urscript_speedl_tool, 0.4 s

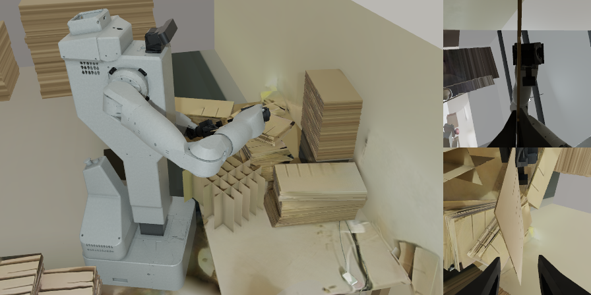R 107 965 1635, -24 56 79, -28 -82 50, 35. L -25 1102 1773, 59 -49 -64, -30 -87 39, 2. Camera 1420, 0 56 83, 100 0 0

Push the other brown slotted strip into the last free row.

speedl(in_tool([0.000, 0.000, 0.000, 0.00, 0.00, 0.00]), a=5) # right
rq_move(152) # right
speedl(in_tool([-0.061, 0.002, -0.021, -0.11, -0.32, -0.10]), a=5) # left
rq_move(255) # left
